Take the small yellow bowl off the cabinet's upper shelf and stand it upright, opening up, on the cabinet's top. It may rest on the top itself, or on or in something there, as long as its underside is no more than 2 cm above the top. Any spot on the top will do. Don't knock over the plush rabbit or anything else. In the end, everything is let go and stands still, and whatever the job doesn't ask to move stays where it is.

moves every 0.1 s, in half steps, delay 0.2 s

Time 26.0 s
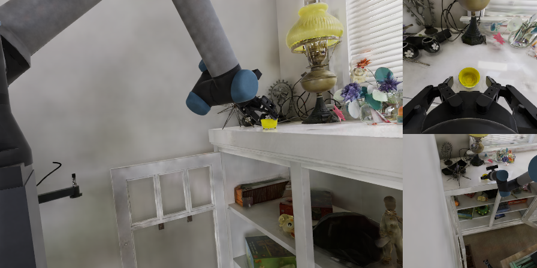C504 R560509462566566536548500412085

R481470493
R481470493
R486478496
R494486499
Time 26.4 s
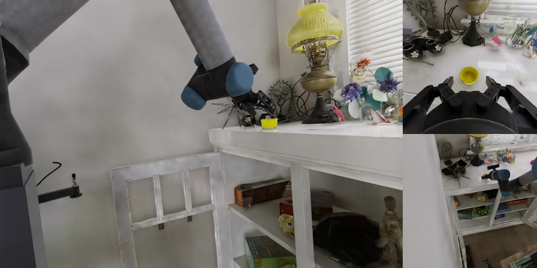C504 R557505461566566536548500412085

R498494502
R498494502
R498492502
R498492502
R498496502
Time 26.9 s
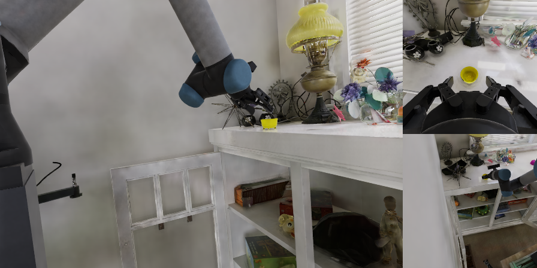C504 R556503460566566536548500412085

hold
hold
hold
hold
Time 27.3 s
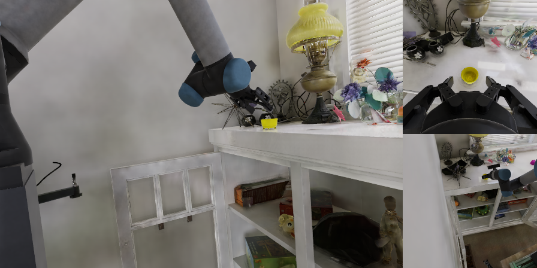C504 R555503460566566536548500412085

hold
hold
hold
hold
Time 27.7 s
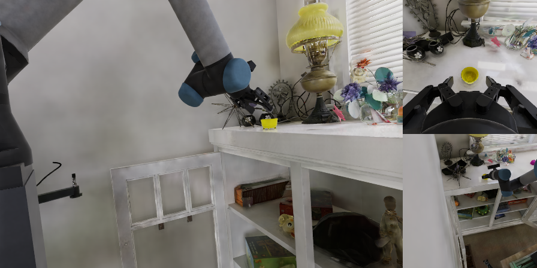C504 R555503460566566536548500412085

hold
hold
hold
hold
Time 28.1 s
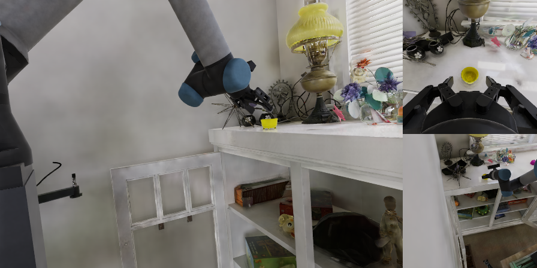C504 R555503460566566536548500412085

hold
hold
hold
hold
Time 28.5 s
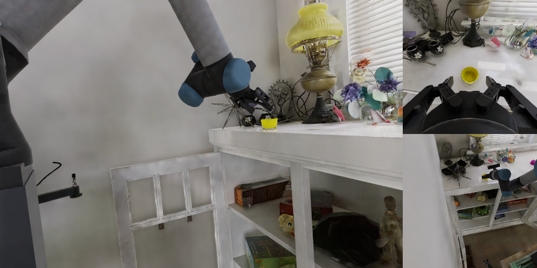C504 R555503460566566536548500412085

done
